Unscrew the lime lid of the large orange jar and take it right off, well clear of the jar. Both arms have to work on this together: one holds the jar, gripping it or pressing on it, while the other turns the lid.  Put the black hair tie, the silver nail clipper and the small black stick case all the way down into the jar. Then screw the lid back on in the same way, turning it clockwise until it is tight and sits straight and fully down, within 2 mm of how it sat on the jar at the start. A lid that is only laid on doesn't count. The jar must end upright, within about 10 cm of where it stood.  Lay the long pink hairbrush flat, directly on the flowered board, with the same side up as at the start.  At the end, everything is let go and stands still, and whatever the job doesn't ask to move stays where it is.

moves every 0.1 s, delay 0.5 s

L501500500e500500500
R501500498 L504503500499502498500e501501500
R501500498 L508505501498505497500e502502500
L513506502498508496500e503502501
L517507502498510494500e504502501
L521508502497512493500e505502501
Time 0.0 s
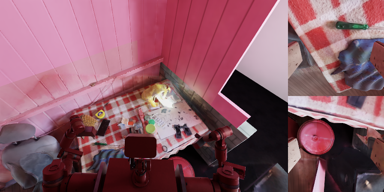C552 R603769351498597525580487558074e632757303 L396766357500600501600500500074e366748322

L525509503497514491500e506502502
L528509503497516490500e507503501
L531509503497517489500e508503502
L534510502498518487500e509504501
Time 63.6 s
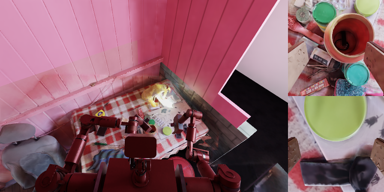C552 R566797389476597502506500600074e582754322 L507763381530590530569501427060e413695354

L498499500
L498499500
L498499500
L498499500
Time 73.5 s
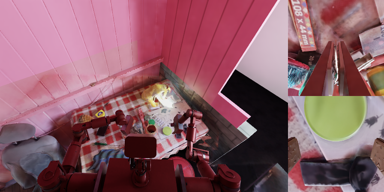C552 R566797389476597502506500600074e582754322 L476792384525597500536491593003e394716351

L523472511522535504498e506482505
L524471509523535505498e505481504
L524471507523535506498e506481504
L524471504523535507498e506482503
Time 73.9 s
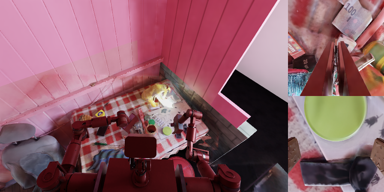C552 R566797389476597502506500600074e582754322 L483784390527595515571470564003e396710352

L523472501523534508498e506482503
L522474498521531508498e506483502
L520476496519528508498e505484502
L519479495518526507498e505485501
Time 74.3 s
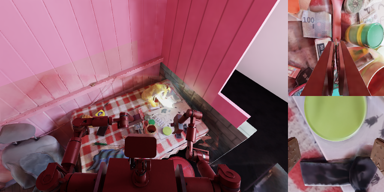C552 R566797389476597502506500600074e582754322 L493772393533589531593463506003e399703354

L516483495516522506498e504487501
L512486495513517506498e503490500
L509490495509513505498e503493500
L506494497505508502498e501496500
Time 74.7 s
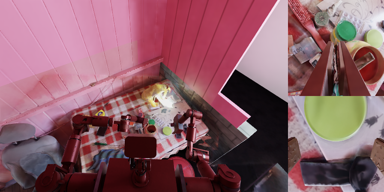C552 R566797389476597502506500600074e582754322 L502761393541582541586481453003e401696355

L502498499502503500498e500498500
hold
hold
hold
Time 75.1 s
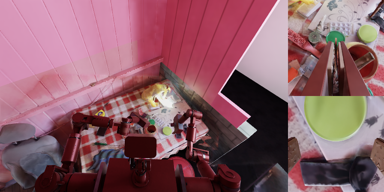C552 R566797389476597502506500600074e582754322 L507755390546577544571499430003e402692355

hold
L506500501
L512502501
L515503500
